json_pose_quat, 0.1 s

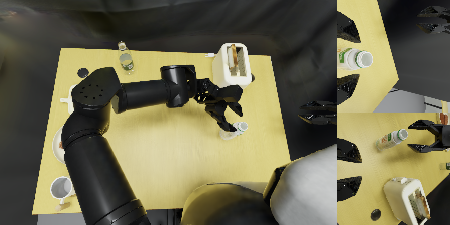R 330 -366 253, 27 59 -76, 91 -43 0, 27. L 299 -131 197, -39 -77 -50, -89 46 0, 62. Camera 150 201 866, 28 -7 -96, -2 -100 7
{"right": {"position": [0.330, -0.366, 0.253], "rotation": [0.186, -0.793, -0.503, -0.290], "gripper": 0.027}, "left": {"position": [0.299, -0.131, 0.197], "rotation": [0.427, 0.452, -0.739, 0.260], "gripper": 0.062}}

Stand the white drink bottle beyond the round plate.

{"right": {"rotation": [0.186, -0.793, -0.503, -0.289], "gripper": 0.028}, "left": {"position": [0.287, -0.150, 0.184], "rotation": [0.428, 0.451, -0.740, 0.258]}}
